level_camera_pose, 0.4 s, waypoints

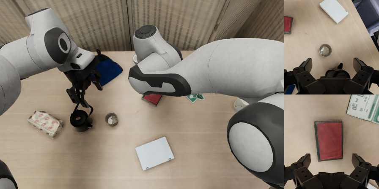R 35 788 407, 10 99 -6, 84 -12 -52, 85. L -194 676 306, 29 88 -37, -41 -24 -88, 85. Camera 880, -2 91 42, 100 2 0
R509697352510599494584488448085 L452669326529588463459476412085

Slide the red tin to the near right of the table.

R510697353511599494587488452085
